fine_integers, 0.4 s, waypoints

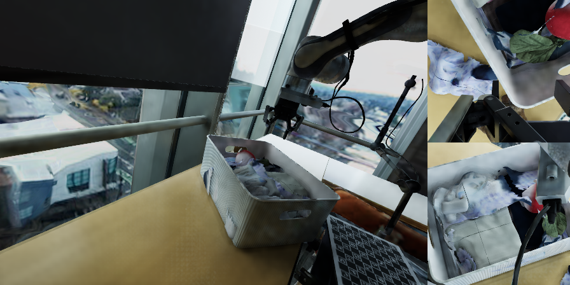R 632 -208 215, 2 -1 -100, 85 53 2, 65. Camera 376 561 408, 53 -77 -35, -74 -62 25
63181,-20824,21513,15194,27227,89,6529

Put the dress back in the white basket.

57966,-32690,17383,12008,29042,50,4576
